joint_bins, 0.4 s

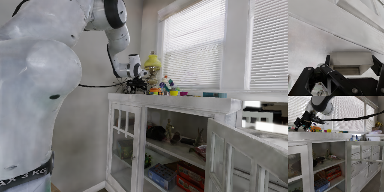R joints 13 23 5 -97 -3 162 0, 778 248 401, 62 21 -76, -34 94 -2, 77. Camera -65 -345 373, 84 55 0, 54 -84 6

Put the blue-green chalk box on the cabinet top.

130 128 126 127 129 130 126 108
